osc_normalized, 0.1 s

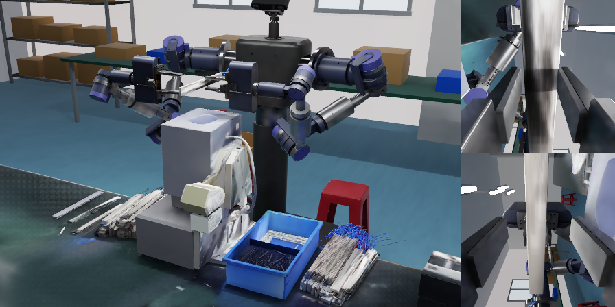R 534 -82 546, -1 100 0, 0 0 -100, 50. L 485 6 548, 0 -100 0, 0 0 100, 27. Camera 1900 838 899, -83 -44 -34, -47 88 0

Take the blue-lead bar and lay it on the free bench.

[-0.003, 0.045, 0.006, -0.001, 0.013, -0.001, -0.12, 0.000, 0.000, 0.000, 0.000, 0.000, 0.000, 0.77]
